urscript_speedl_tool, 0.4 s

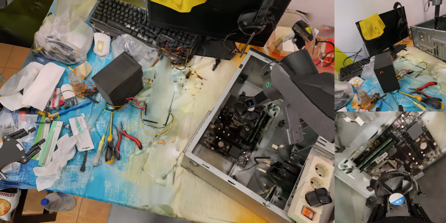R 261 722 297, -10 99 12, -95 -6 -29, 31. L -371 684 186, 64 31 70, 64 28 -71, 35. Camera 883, 0 93 36, 100 0 0

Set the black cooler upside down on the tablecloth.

speedl(in_tool([0.013, 0.013, -0.050, -0.05, -0.07, 0.09]), a=5) # right
rq_move(255) # right
speedl(in_tool([0.039, 0.025, 0.021, -0.06, 0.20, 0.22]), a=5) # left
rq_move(130) # left
